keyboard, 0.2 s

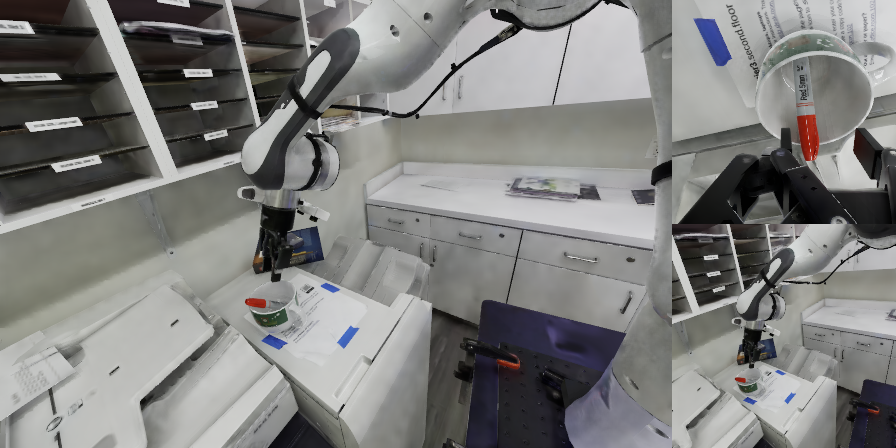R -203 357 484, -29 93 -21, 58 0 -81, 53. Camera 510, -6 45 89, 99 13 0

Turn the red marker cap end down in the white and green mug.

> a6 f20 s4 q1 x15
